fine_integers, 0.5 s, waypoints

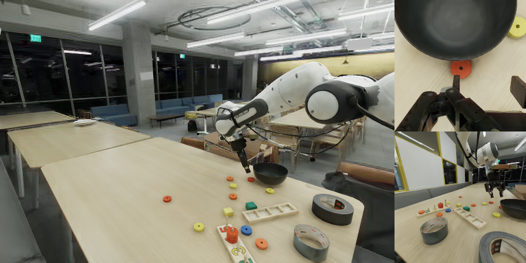R 640 -235 79, -32 -22 -92, -58 81 1, 63. Camera 195 557 500, 69 -68 -25, -71 -71 -2
63959,-23500,7904,8438,-26194,1590,6275

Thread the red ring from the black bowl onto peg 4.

64539,-25847,6864,8949,-25477,2138,6188
